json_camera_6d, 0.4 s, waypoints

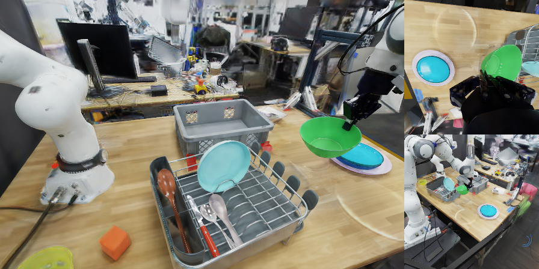R 453 -25 604, -15 84 53, -95 4 -32, 4. Camera 545, 2 -83 -56
{"arm": {"position": [0.453, -0.025, 0.604], "rotation": [0.289, 0.547, -0.785, -0.946, 0.038, -0.322], "gripper": 0.004}}

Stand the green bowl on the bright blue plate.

{"arm": {"position": [0.601, -0.021, 0.693], "rotation": [0.096, 0.554, -0.827, -0.965, -0.151, -0.214], "gripper": 0.000}}
